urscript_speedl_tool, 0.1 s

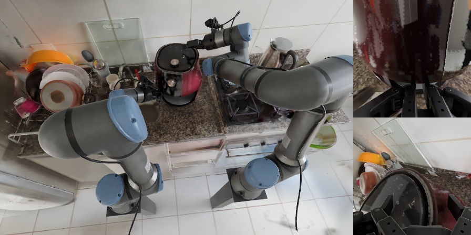R 44 629 806, -80 50 33, 59 56 58, 87. L -102 797 643, 56 59 58, 73 -1 -69, 13. Camera 968, -2 86 51, 100 2 0

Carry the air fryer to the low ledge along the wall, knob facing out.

speedl(in_tool([0.044, 0.041, 0.015, 0.10, -0.06, -0.07]), a=5) # right
rq_move(4) # right
speedl(in_tool([0.026, -0.012, 0.045, 0.13, 0.01, -0.06]), a=5) # left
rq_move(219) # left
